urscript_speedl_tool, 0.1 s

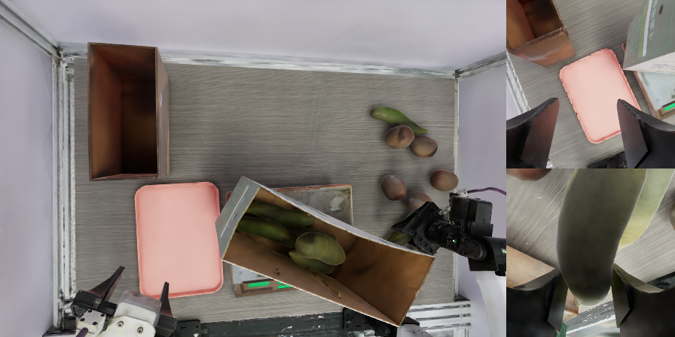R 534 745 -179, 7 100 4, 71 -2 -70, 43. L -86 471 -172, 29 64 72, 93 0 -38, 65. Camera 852, 17 99 -1, 99 -17 0

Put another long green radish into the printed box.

speedl(in_tool([0.003, 0.003, -0.001, 0.00, 0.00, 0.00]), a=5) # right
rq_move(255) # right
speedl(in_tool([0.000, 0.000, 0.000, 0.00, 0.00, 0.00]), a=5) # left
rq_move(66) # left
